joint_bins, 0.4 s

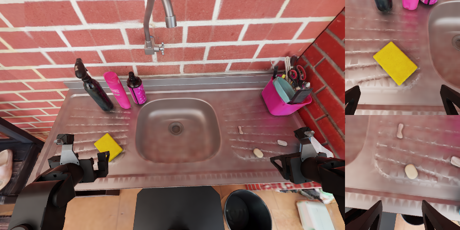R joints 31 25 -16 -128 -31 7 71, 330 -313 140, 46 8 -89, 17 -99 -1, 49. L joints -35 -10 15 132 17 0 -57, 335 294 152, 67 4 -74, 7 -100 1, 99. Torso joints 0. Base. Camera 222 27 598, 51 2 -86, 1 -100 -1

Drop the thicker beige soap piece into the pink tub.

128 128 128 128 128 128 128 124 128 128 128 128 128 128 128 253 128 143 130 128
